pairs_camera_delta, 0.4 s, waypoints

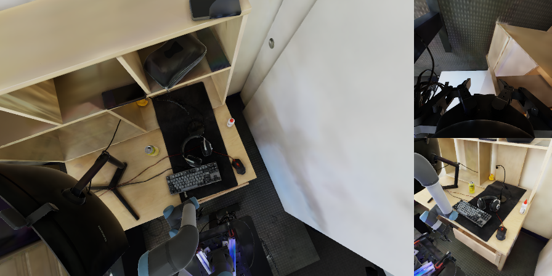R -55 502 1250, 49 -32 81, -51 -86 -3, 70. Camera 1178, 0 -16 -99

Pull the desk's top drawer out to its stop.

position x=+11 y=+41 z=-28 rotation rx=-19.4 ry=-5.4 rz=+10.0 grip=-1
